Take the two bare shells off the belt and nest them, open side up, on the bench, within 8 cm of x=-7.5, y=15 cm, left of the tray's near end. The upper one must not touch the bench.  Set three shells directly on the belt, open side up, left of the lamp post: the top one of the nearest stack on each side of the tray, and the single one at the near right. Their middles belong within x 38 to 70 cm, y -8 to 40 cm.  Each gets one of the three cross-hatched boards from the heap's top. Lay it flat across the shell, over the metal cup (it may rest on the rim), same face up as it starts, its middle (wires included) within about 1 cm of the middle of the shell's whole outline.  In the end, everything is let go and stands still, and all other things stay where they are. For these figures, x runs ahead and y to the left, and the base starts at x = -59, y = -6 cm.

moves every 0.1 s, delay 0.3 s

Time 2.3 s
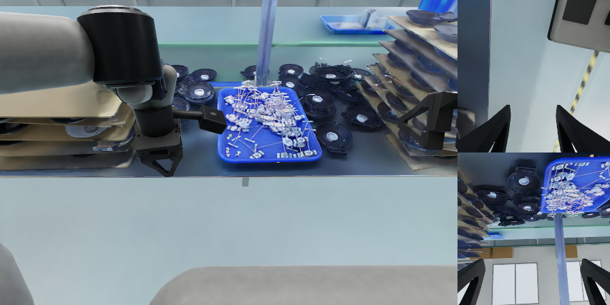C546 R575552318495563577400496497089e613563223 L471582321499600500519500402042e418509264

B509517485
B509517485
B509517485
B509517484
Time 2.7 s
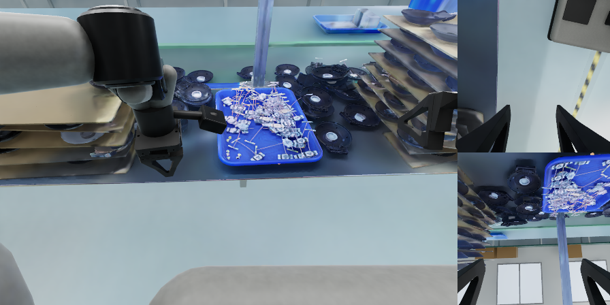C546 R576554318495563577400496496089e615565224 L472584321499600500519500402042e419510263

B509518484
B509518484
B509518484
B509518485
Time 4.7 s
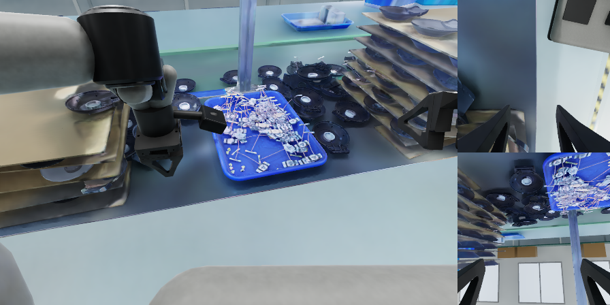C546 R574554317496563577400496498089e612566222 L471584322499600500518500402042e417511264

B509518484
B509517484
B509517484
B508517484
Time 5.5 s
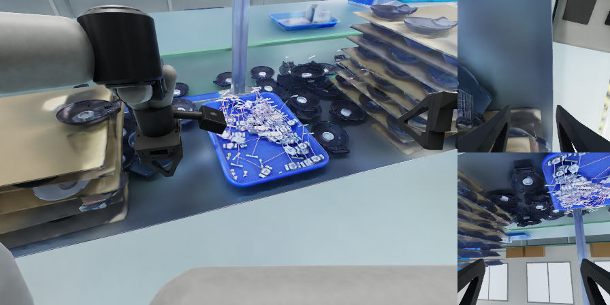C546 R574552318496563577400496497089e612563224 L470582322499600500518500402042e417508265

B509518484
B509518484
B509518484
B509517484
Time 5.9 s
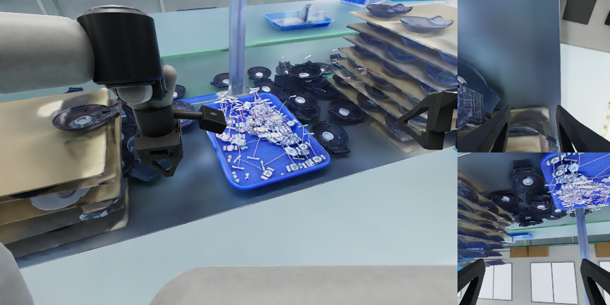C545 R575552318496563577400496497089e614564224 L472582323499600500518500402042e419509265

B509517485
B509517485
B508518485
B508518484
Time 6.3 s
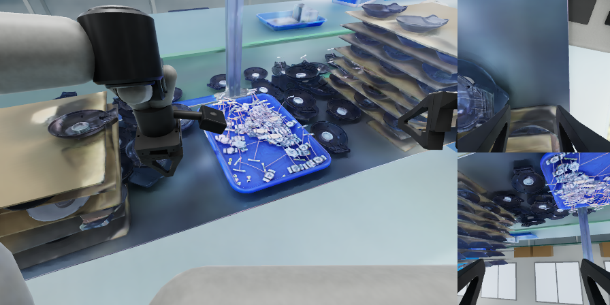C546 R572550320494563577400496495089e613561226 L469580321499600500521500402042e417506262

B508518484
B509518484
B509518484
B509518485
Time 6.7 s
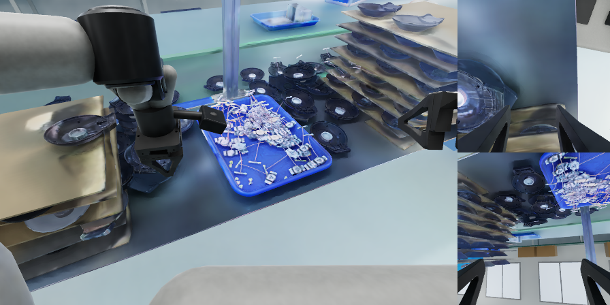C546 R574554318495563577400496497089e613565224 L471584322499600500519500402042e418510264

B509518485
B509518485
B509518484
B508518484
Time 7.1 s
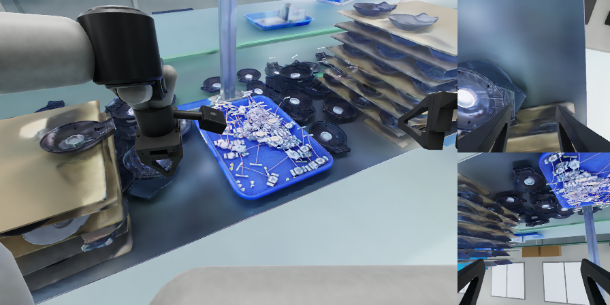C546 R574553319495563577400496496089e614565225 L470583322499600500520500402042e418510264

B508518484
B508517484
B509517484
B509517484
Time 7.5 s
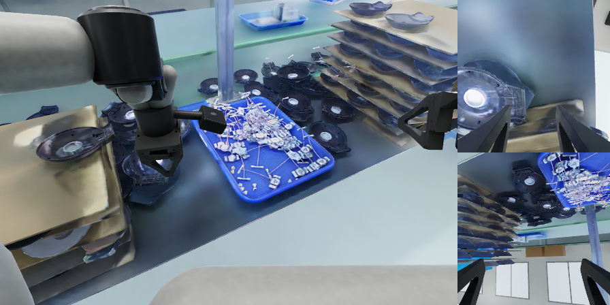C545 R579552315495563577400496496089e618564221 L475582318499600500519500402042e423509260

B509518485
B508518485
B508518485
B508518484
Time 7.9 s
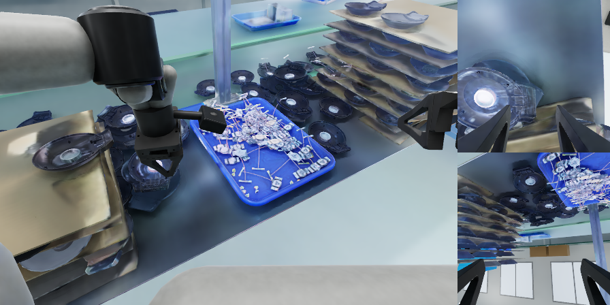C546 R576554317496563577400496498089e613565222 L472584322499600500518500402042e419510264

B508518484
B509518484
B509518484
B509518484
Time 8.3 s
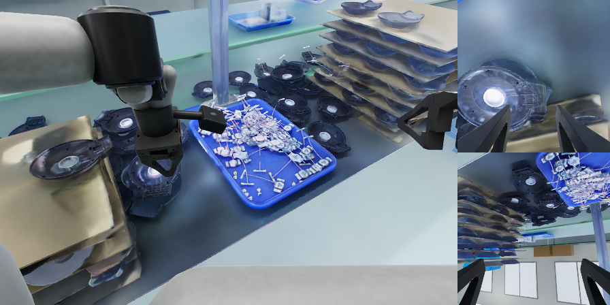C546 R574555319497563577400496499089e611566224 L470585324499600500517500401042e416511267

B508518485
B508518485
B508518485
B508518484
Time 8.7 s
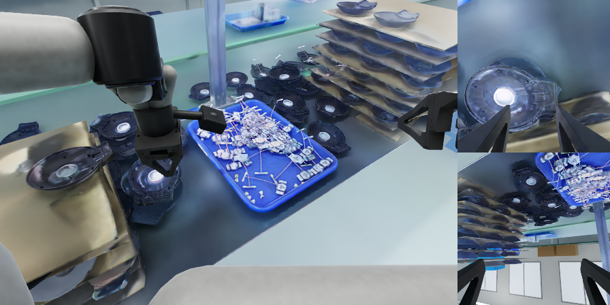C546 R575553317495563577400496497089e614565223 L472583321499600500519500402042e419510263

B509518484
B509518484
B509518484
B508518484
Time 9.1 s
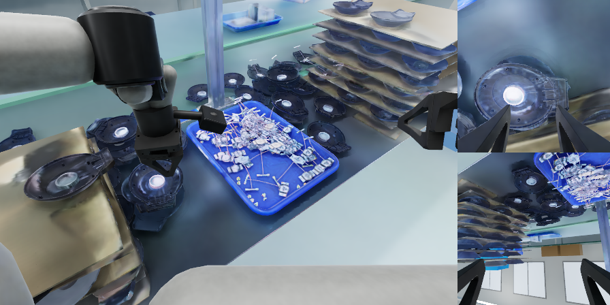C546 R576551318495563577400496497089e614562223 L472581321499600500519500402042e419508263

B508518485
B508518485
B508517485
B508517484
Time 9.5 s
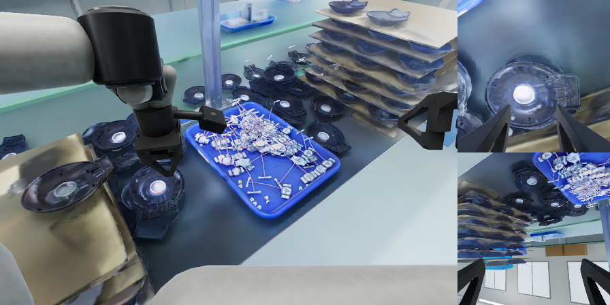C546 R576553316496563577400496497089e614565222 L472583320499600500518500402042e419510263

B508517484
B508518484
B508518484
B509518484
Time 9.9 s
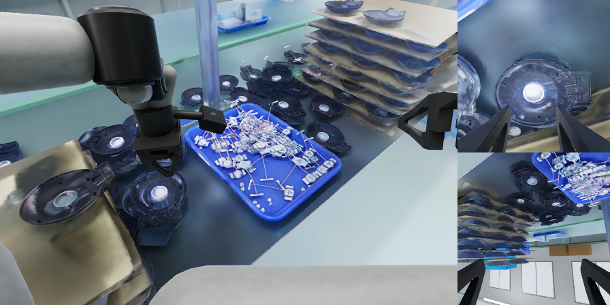C546 R577553316496563577400496498089e615565221 L473583320499600500518500402042e420510263

B509518484
B509518485
B508518485
B508518485
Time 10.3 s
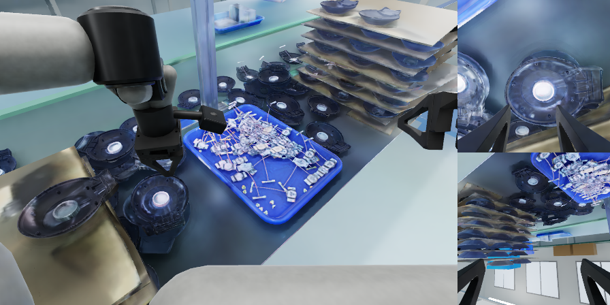C546 R578549314496563577400496498089e615560219 L474579319499600500518500402042e420506261

B508518484
B508518484
B506514489
B504509494
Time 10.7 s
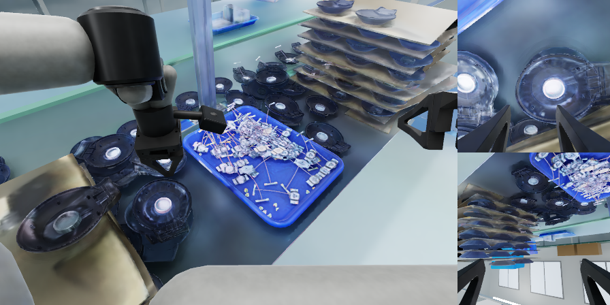C546 R574552317496563577400496497089e612564223 L470582321499600500518500402042e417509263

B502505497
hold
hold
hold
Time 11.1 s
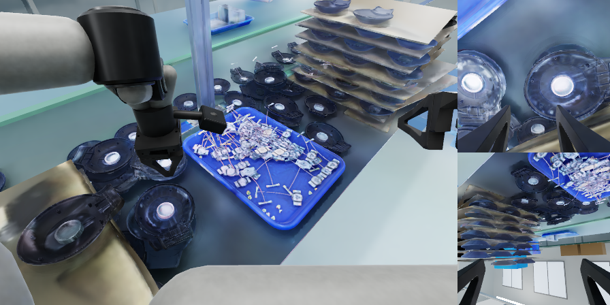C546 R573554321494563577400496496089e612565226 L469584323499600500520500402042e417510264

hold
L488501509
L476502519500499500500
L475502517
L477502515500498500500
L475503518e501495495
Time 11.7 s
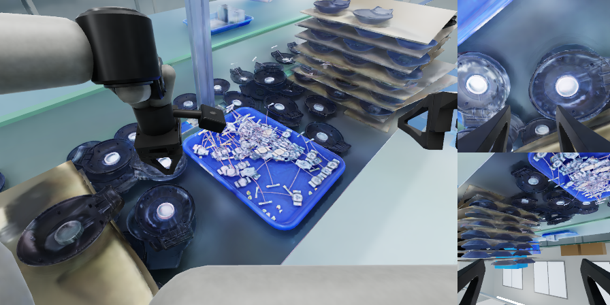C546 R573554320494563577400496496089e613565226 L465584327499600501519501402042e417510264

L468504522499497500500e502496497
L479500515
L483499515
L478499520500500500500
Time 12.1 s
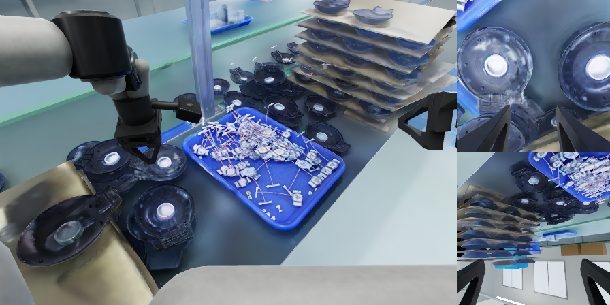C546 R573554320494563577400496496089e613565226 L456586333500600501521501402042e416509262

L469501524
L482502513
L482503513499499499500
L478502518499499499500
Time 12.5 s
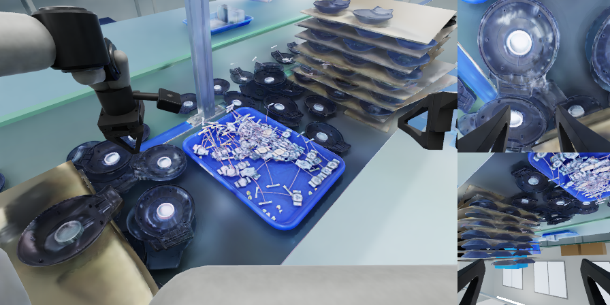C546 R573554320494563577400496496089e613565226 L446586340499600501523501403042e416509262

L469503522
L481503513
L483504512499499500500
L477505516
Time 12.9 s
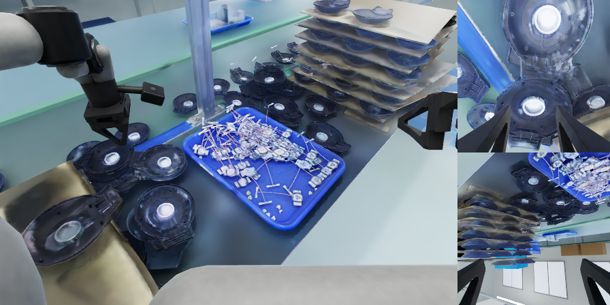C546 R573554320494563577400496496089e613565226 L434587348499600501526501403042e416512264

L468506519500498500500
L480505511
L481506509499497500500
L477507512499496499500
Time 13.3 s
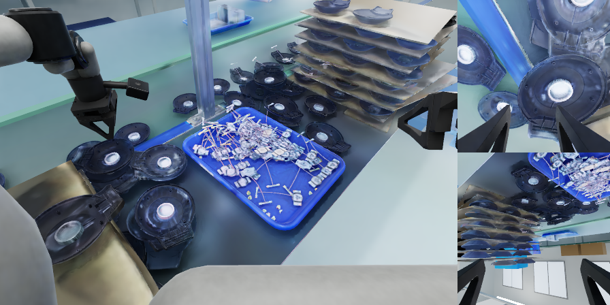C546 R573554320494563577400496496089e613565226 L426588353499600501527501404042e416514267

L468510514499493500500
L479509508499496500500
L482509507499496499500
L480508508500495499500
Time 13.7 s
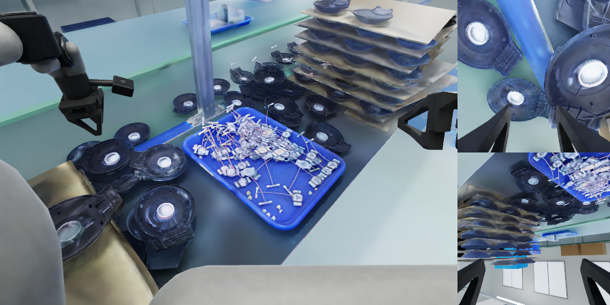C546 R573554320494563577400496496089e613565226 L414591359499600501534501406042e416517271

L475509506499494500500
L480509504499496500500
L489506504499497500500
L492505504
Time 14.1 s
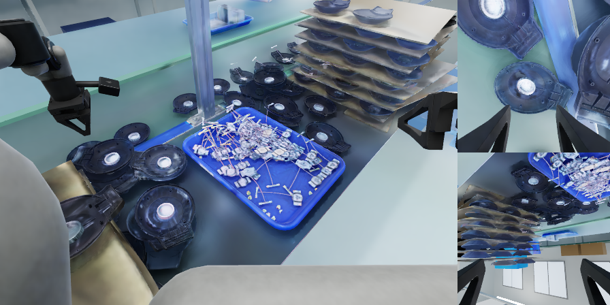C546 R573554320494563577400496496089e613565226 L405594361499600501541501409042e416520274

L493504503499498499500
L492504501
L494503501499498500500
L496502501
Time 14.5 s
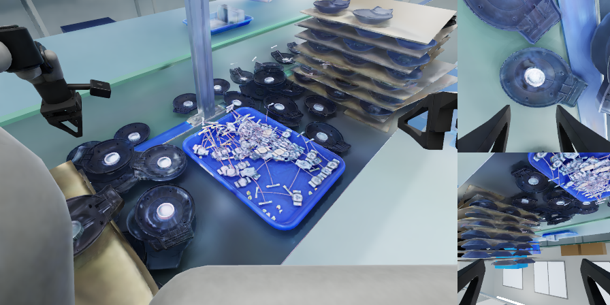C546 R573554320494563577400496496089e613565226 L400596363499600501544501410042e416522276

L497502501
L496502501500499499500
L496502501
L496501501500499499500
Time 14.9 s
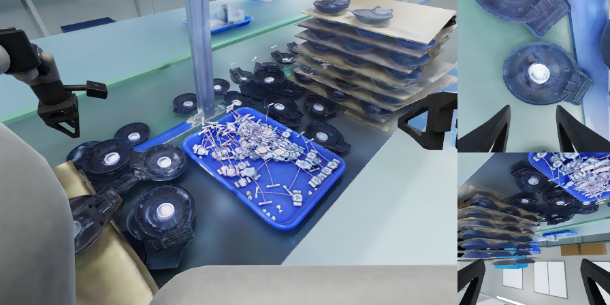C546 R573554320494563577400496496089e613565226 L398597363499600501546501411042e417524277

L498501501
hold
hold
hold
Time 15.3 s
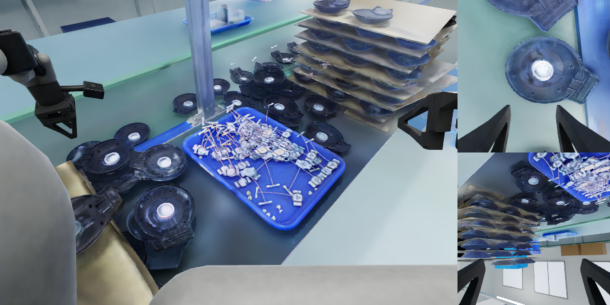C546 R573554320494563577400496496089e613565226 L396598363500600501547501412042e417524277

hold
hold
hold
hold
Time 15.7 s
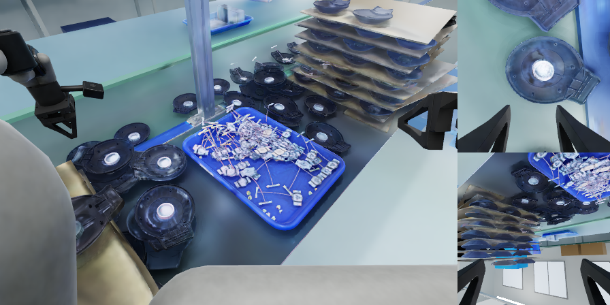C546 R573554320494563577400496496089e613565226 L396598364500600501547501412042e417524277

L503514497499498500500
L505527495499496500500
L504522496500497500500
L505522496500497500500
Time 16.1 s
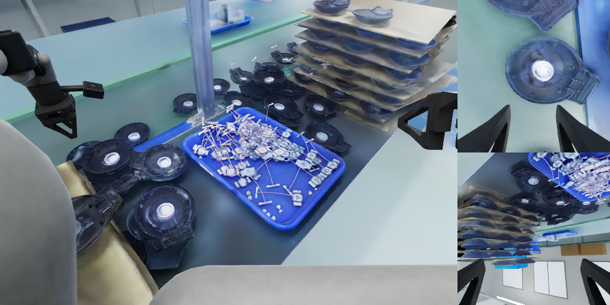C546 R573554320494563577400496496089e613565226 L396599363500600500547500412042e417525278

L503520497501496501500
L503521497501497501500
L503516496
L502512498
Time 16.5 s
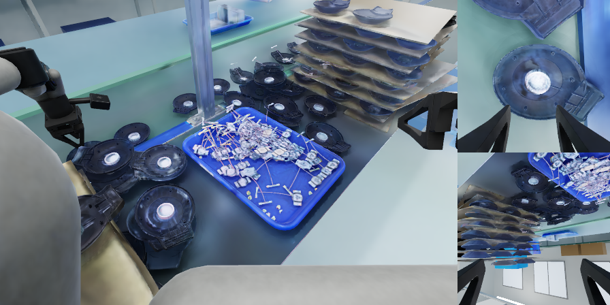C546 R573554320494563577400496496089e613565226 L397607362500600501551501414042e416528278

L501511500500498500500
L501511500
L500511499
L499508499
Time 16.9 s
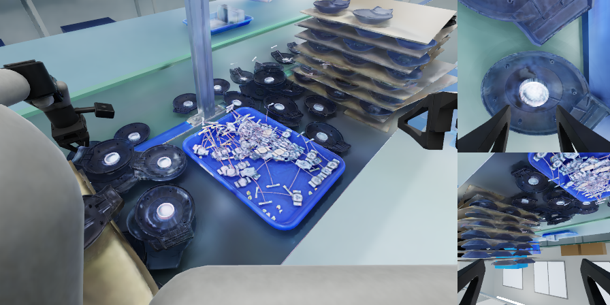C546 R573554320494563577400496496089e613565226 L398612361500600500551500414042e416530279

L499506500
L499506501
L499506501
L499504501
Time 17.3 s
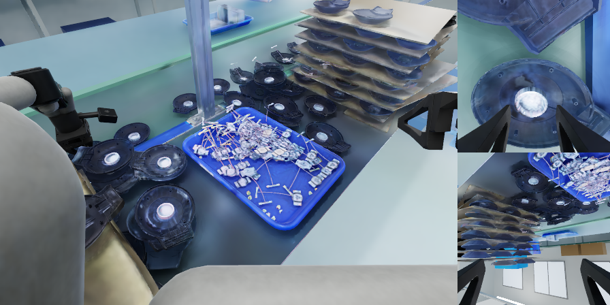C546 R573554320494563577400496496089e613565226 L399616361500600499552499415042e417532280

L500503501
L499502502
L499502502501499501475
L499501502501499501475
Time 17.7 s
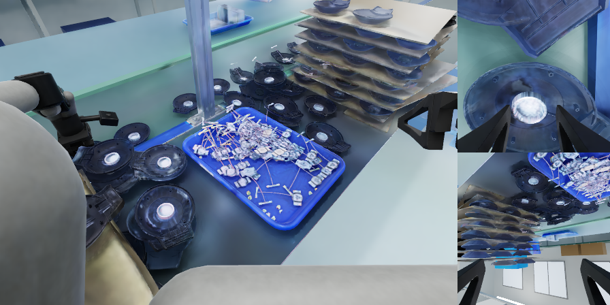C546 R573554320494563577400496496089e613565226 L399618360500600499552499415042e417533280

L499500501501500500487
L499500501501499500489
L498500501501499501489
L499500501501500501489
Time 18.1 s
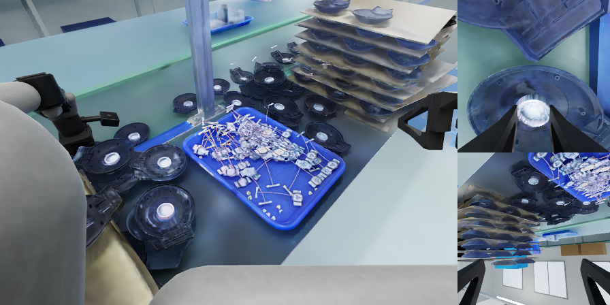C546 R573554320494563577400496496089e613565226 L399619361501600499552499415029e417533280

hold
hold
hold
hold
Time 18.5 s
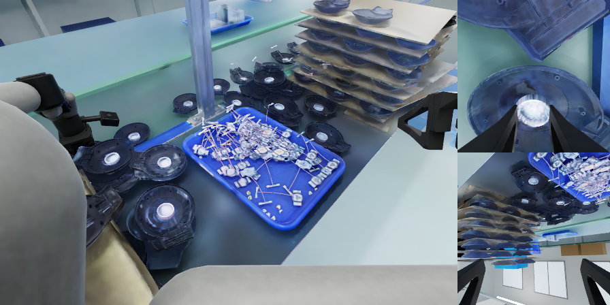C546 R573554320494563577400496496089e613565226 L399619361500600500552500415029e417533280

L495484506500500500504
L489469512
L489450514
L496439515
L509440508
L517444502501503500500
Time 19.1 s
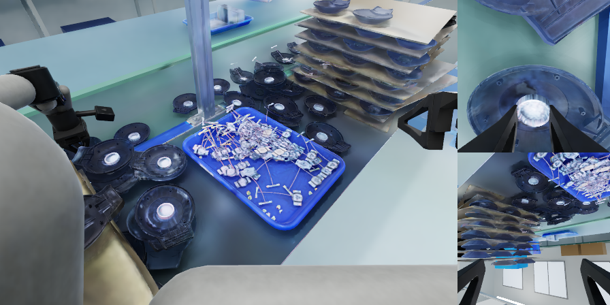C546 R573554320494563577400496496089e613565226 L396612363499600499554499416029e417531281

L528466494500505500500
L531487487499505500500
L533498485499505499500
L521498491500504500500
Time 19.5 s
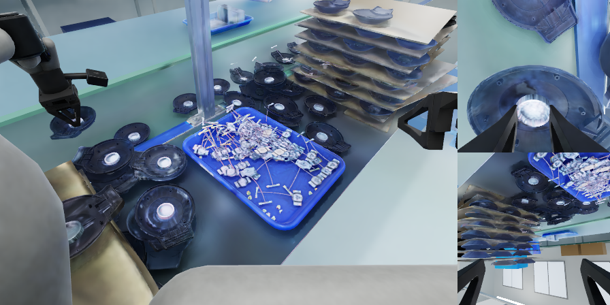C546 R573554320494563577400496496089e613565226 L401590367499600502551502414029e418522279

L519494492501503501500
L524496488500504501500
L534498486500506500500
L522498492500504500500
